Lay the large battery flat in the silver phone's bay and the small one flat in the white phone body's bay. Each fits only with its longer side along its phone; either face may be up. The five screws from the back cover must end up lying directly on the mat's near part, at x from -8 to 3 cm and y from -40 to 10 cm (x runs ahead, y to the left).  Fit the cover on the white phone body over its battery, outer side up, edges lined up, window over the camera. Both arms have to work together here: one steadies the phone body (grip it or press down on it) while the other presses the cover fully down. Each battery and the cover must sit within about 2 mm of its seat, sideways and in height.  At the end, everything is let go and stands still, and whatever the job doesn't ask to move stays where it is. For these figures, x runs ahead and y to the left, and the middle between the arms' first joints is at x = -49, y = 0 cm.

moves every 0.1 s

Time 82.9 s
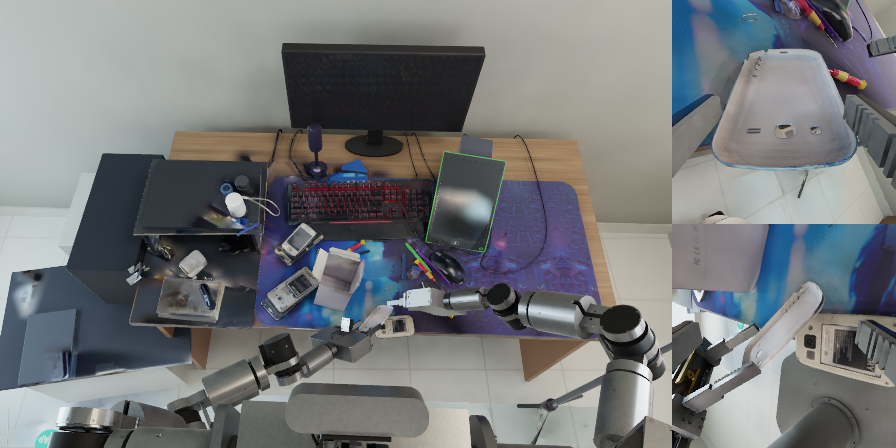C561 R538826372432571517573569503078e633737328 L519837364567548557572439467060e414786296

R499501498484510505500 L497497503488495486500
R498502499485509505500 L497498504489495486500
R498503499485509505500 L498498504489494486500
R498502499485510505500e498512496 L497498504489494486500
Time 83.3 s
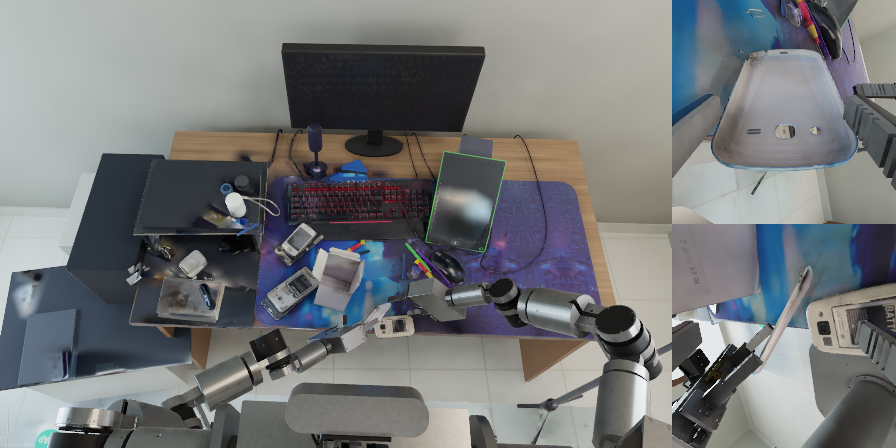C561 R538826372428569512565572475078e632738328 L518836366572544554559421486060e411786297

R499500499485510505500e500512495 L497497504489495486500e491498509
R500501498486508505500 L497497503489495486500e491498509
R499500499486508505500 L497498503491495488500
R499500500491505503500 L497499502494497493500
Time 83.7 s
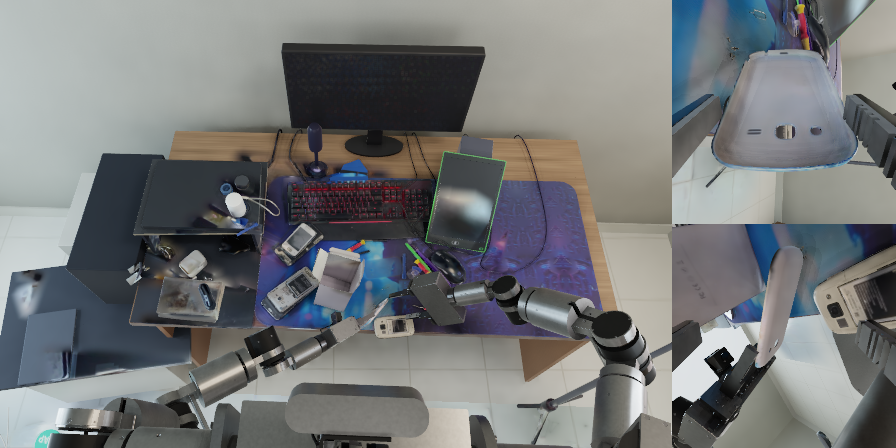C561 R538826372424565508555570454078e631742327 L517835367575539554544410503060e408786299

R500500500492505503500 L498499502494497493500
R500500499489507503500e500510495 L498499503493496491500
R499500499490506503500e500512494 L498499503493496491500
R499500499492504503500 L498499502493497492500
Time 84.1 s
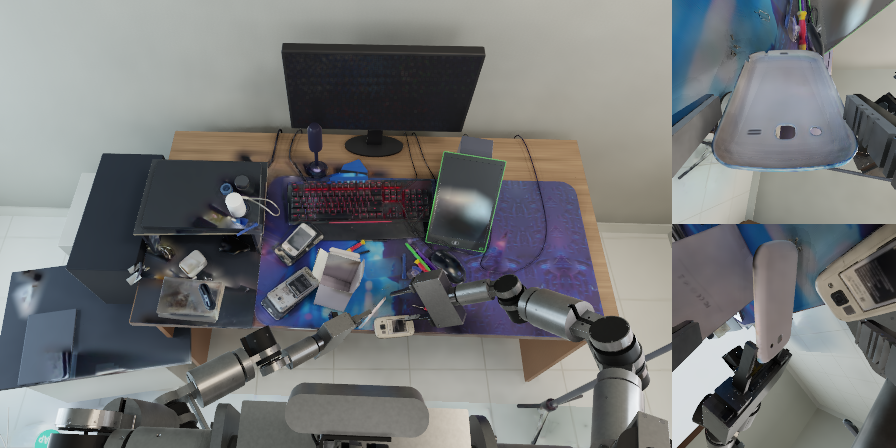C561 R538826372422562505547564440078e631745326 L516835368577535554533407515060e407786299

R500500499492505503500 L498499502494497492500
R500500500493505503500 L498499502495497493500
R500500500493504502500 L498499501495497493500
R499500500496502501500 L499499501497498496500
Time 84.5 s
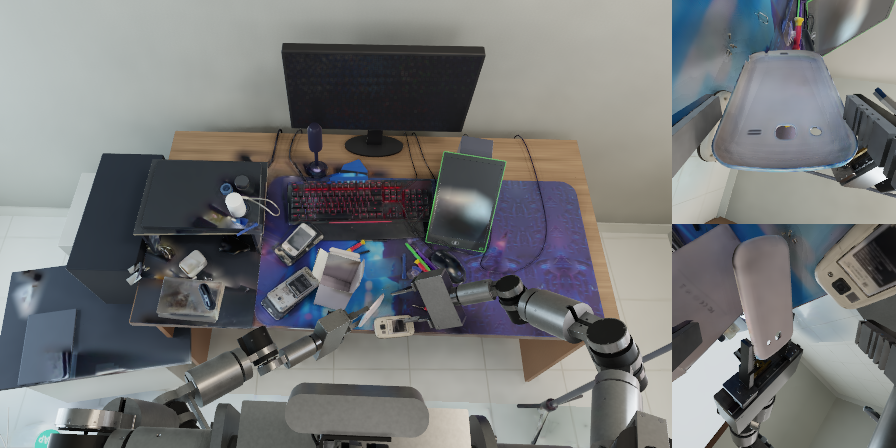C561 R538827372420560504541559431078e630747325 L515834369578532554523405523060e407786299

Re500507496 L499499501494497493500
Re501508495 L499499501490495488500
L499499501489494486500e507504488
L499499501489493486500e510504485
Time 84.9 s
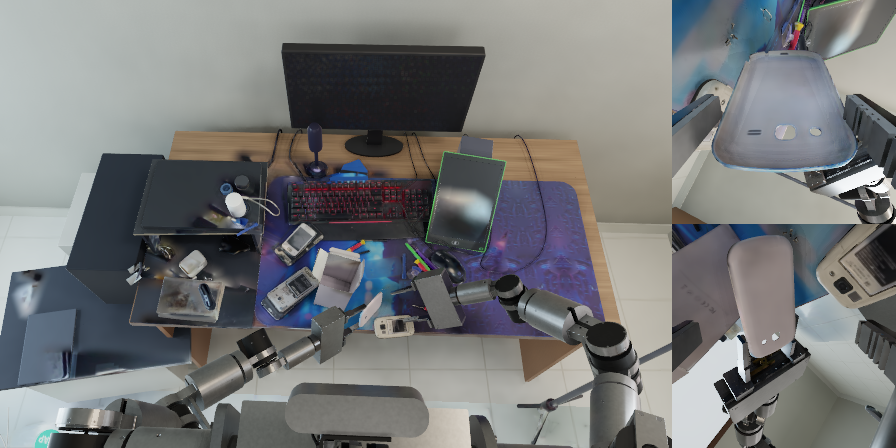C561 R538827372420560504540559430078e630748324 L515834370578527556504408539060e408786297

L499499501491494488500
L499498500490494488500
L499498500493496492500
Re501506496 L499499500493496492500
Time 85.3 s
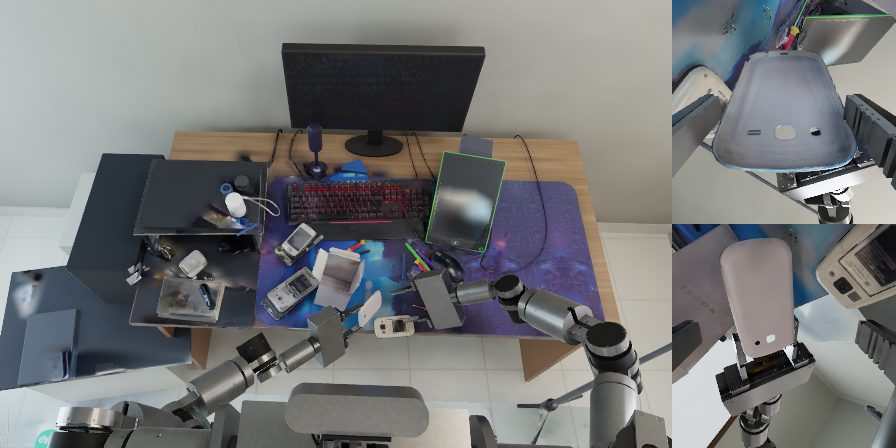C561 R538826372420559504540559430078e630749324 L514833370578523559488414550060e411787293

Re501507495 L499498500492495489500
L499498500494496491500e508501490
L500499500497498496500e505501493
hold
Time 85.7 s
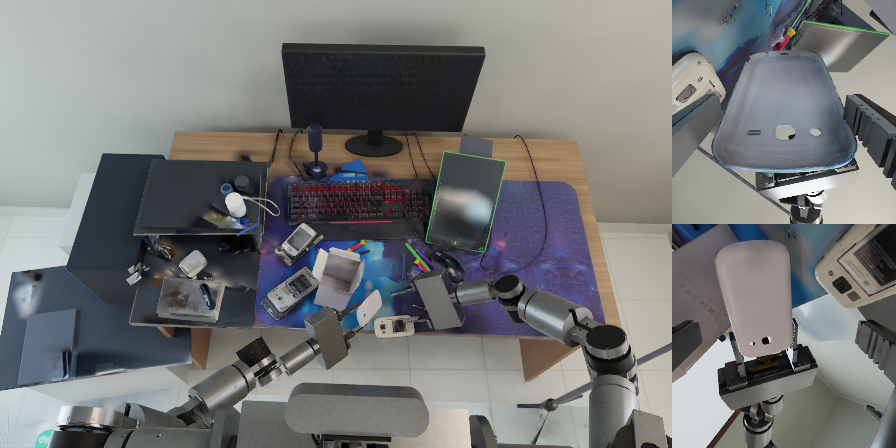C561 R538827372420559504540559430078e630750323 L514833370577520561477420556060e413787290

hold
hold
hold
hold
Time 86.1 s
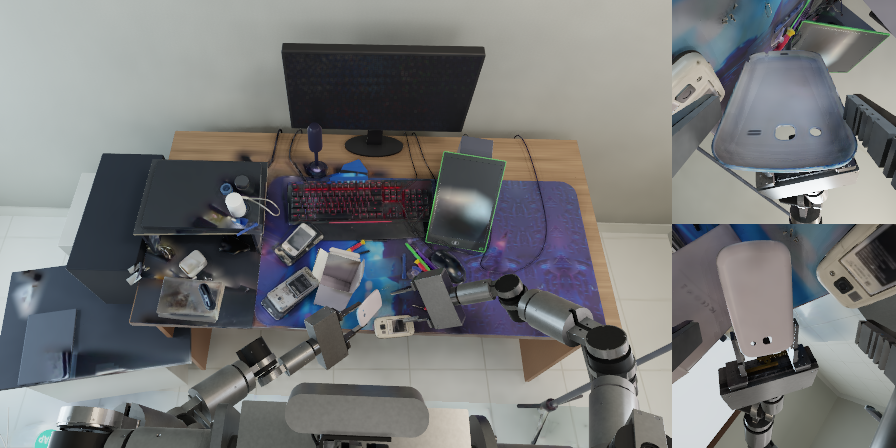C561 R538826372420559504540559430078e630750323 L514833370577520561477420556060e412787290

hold
L501499499499501499508
L502498498498501497500
L502499498498500496500
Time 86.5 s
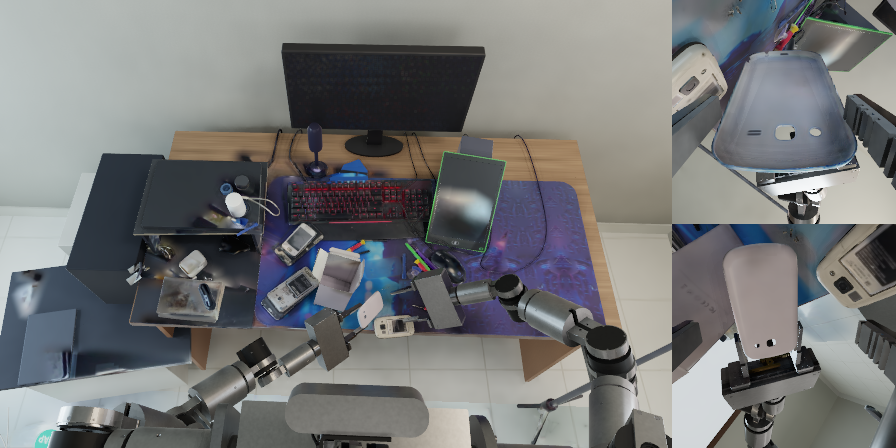C561 R538826372420559504540559430078e630750323 L514833369578519560475422558060e412787291

L502499497498500497500
L502498498498500497500
L502498498498500497500
L501499499
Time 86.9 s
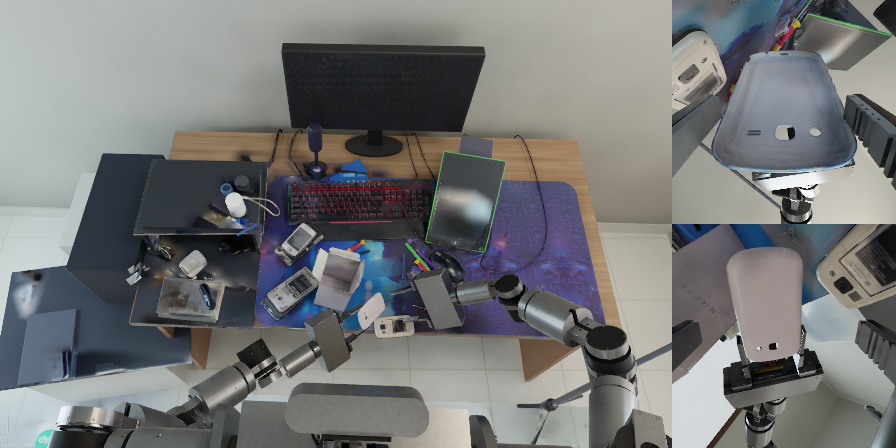C561 R538826372420559504540559430078e630750323 L515833368579518559472425560060e412787291

L501499499498500498500
L501499498498500498500
L502499498498501498500
L502499498498501497500
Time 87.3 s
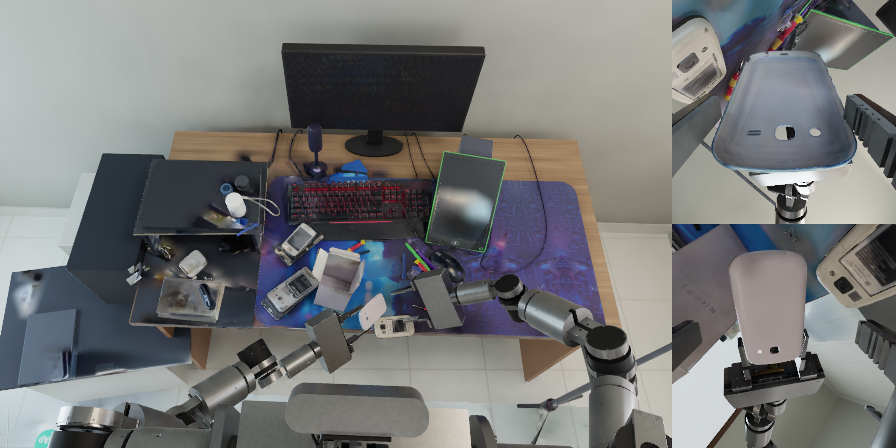C561 R538826372420559504540559430078e630750323 L516832367580517558470427562060e412787291

L501499499e503500496
L501499499498500498500e504501495
L502498499499500498500
L501500498499500498500
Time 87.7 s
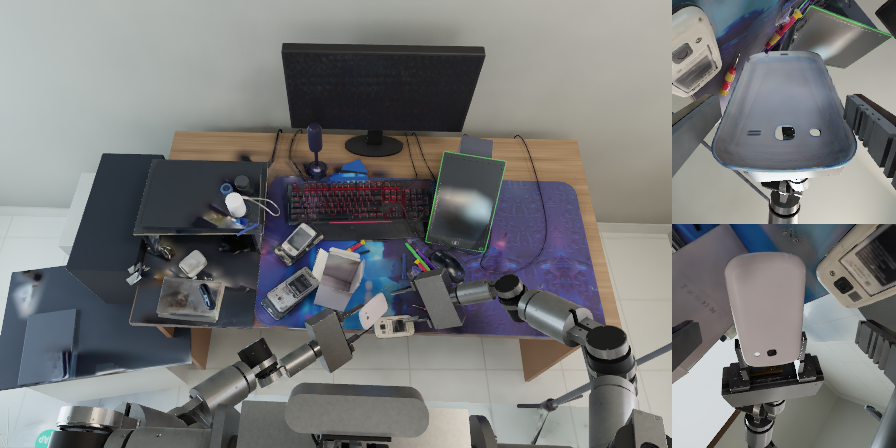C561 R538826372420559504540559430078e630750323 L516831367580516558468430563060e413787290

L501499498498500497500
hold
hold
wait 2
R492506502501501502500e492507499
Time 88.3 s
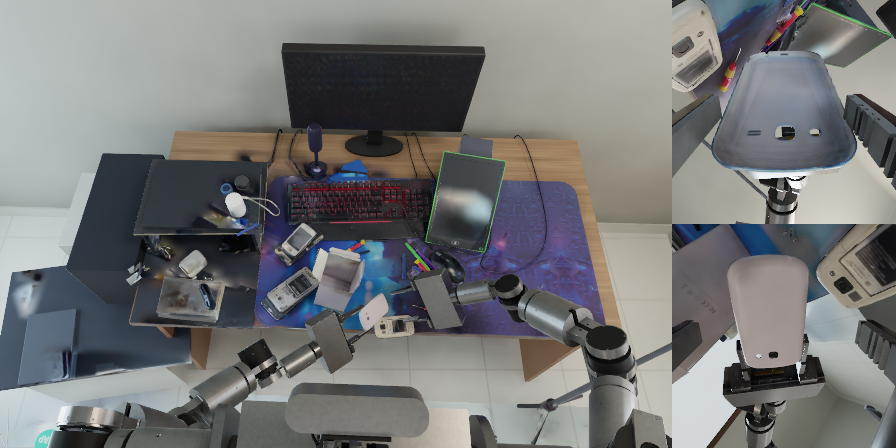C561 R538826372420559504540559430078e630750323 L516831367581515557467431564060e413787290

R474518505504502504500e473520495
R461525506505503506500e458529490
R466519503504503505500e464524490
R484508499501501502500e484511494
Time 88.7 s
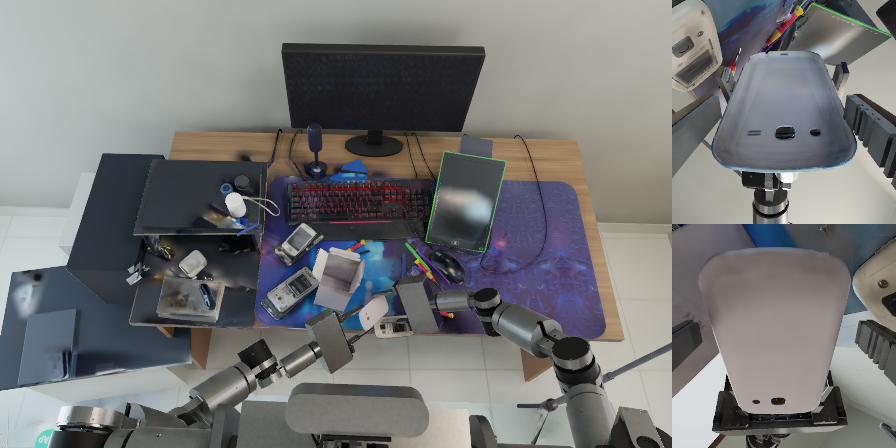C561 R525835374416553511534566433078e616760320 L516831367581515557467431564060e413787290

R497502499
hold
hold
hold
R500500500500500500495
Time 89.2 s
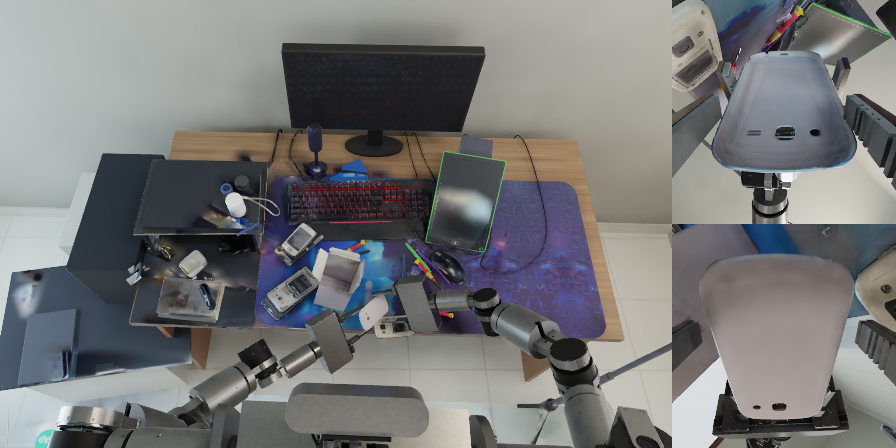C561 R525835375416553511534567433077e615760320 L516831367581515557467431564060e413787290

R500500500500500500495
R500500500500500500493
R500500500500500500493
R500500500500500500493
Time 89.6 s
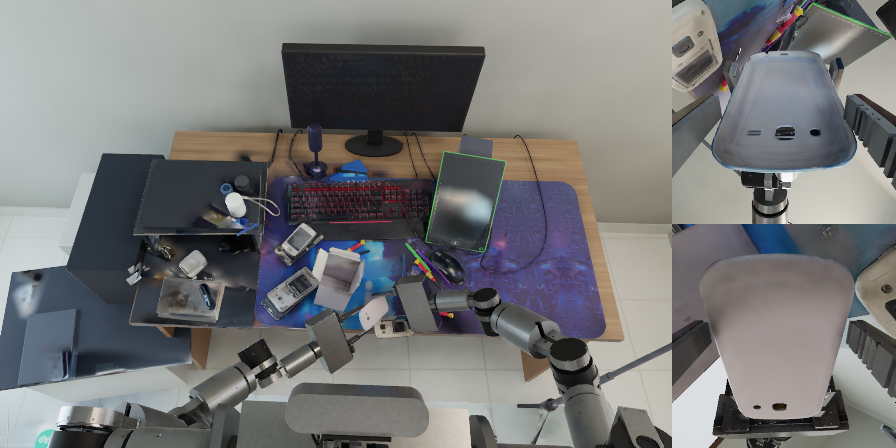C561 R525835375416553511534567433068e615760320 L516831367581515557467431564060e413787290

R500500500500500500493
R500500500500500500493
R500500500500500500493
R500500500500500500493
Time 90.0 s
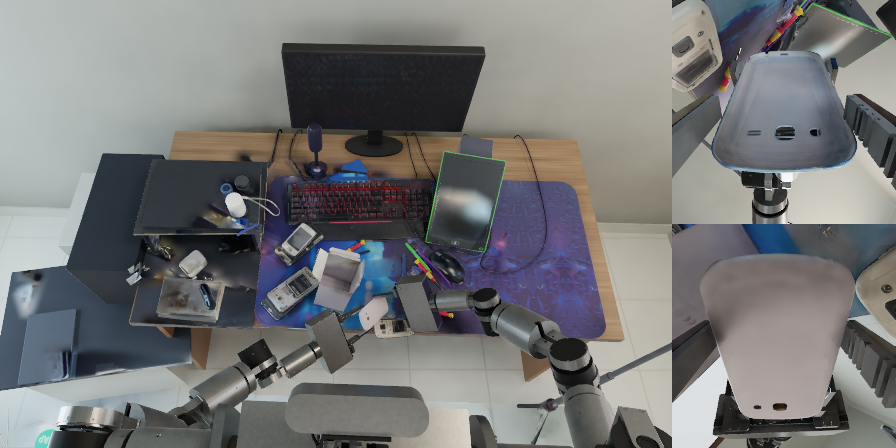C561 R525835375416553511534567433061e615760320 L516831367581515557467431564060e413787290

R500500500500500500495
R500500500500500500495
R500500500500500500507
hold
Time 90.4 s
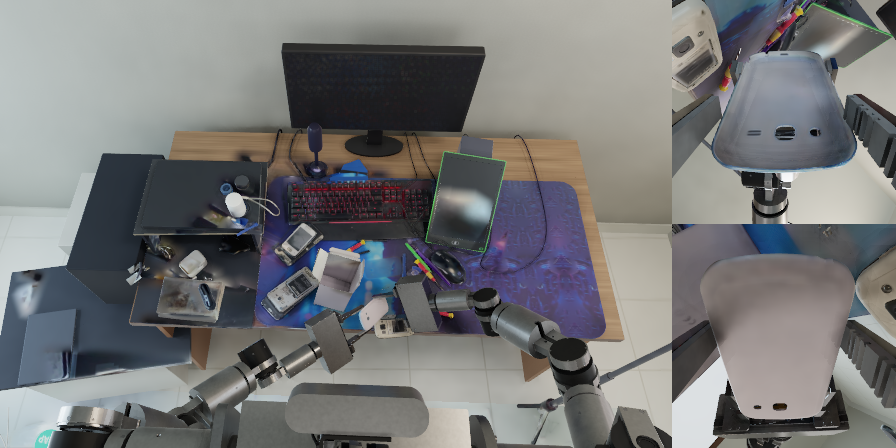C561 R525835375416553511534567433061e615760320 L516831367581515557467431564060e413787290

hold
hold
L500499500500500500519
L500500500500500500519
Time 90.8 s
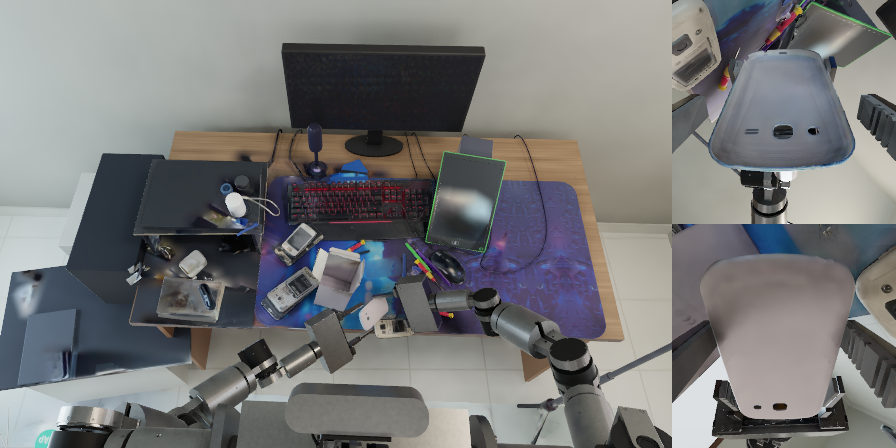C561 R525835375416553511534567433061e615760320 L516831367581515557467431565076e413787290

L500500500500500500505
hold
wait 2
L496499497
L493498495
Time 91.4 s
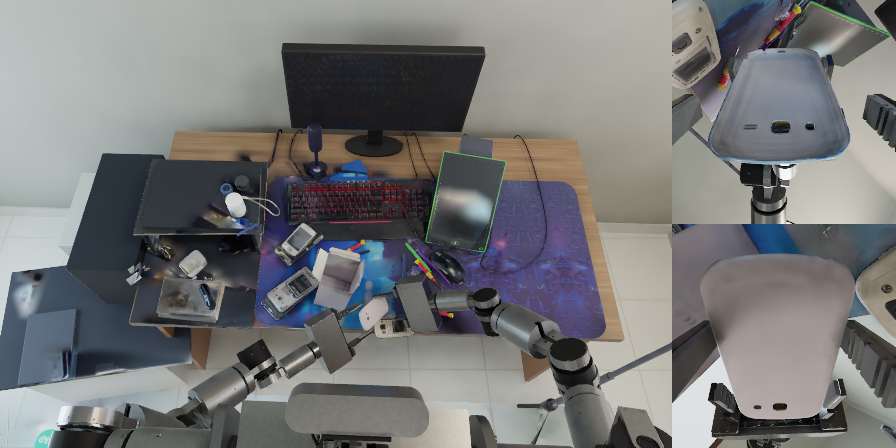C561 R525835375416553511534567433061e615760320 L516830366581515557467431564079e412788290

L492498493
L492498494
L493499495
L495499495
